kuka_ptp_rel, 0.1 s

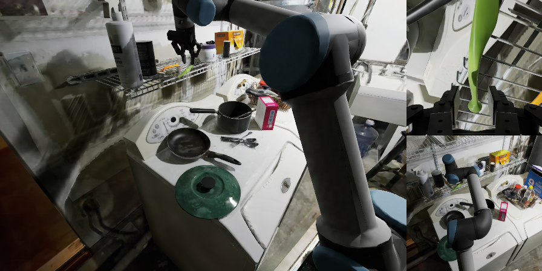R joints -184 -55 45 -99 -104 -135, 805 12 357, 30 -27 -91, 77 63 7, 29. Camera 84 481 537, 65 -50 -57, -61 -79 1

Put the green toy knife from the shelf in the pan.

PTP_REL {A1 0.05, A2 0.05, A3 0.31, A4 -0.19, A5 -0.10, A6 0.38}
GRIP(29.5)
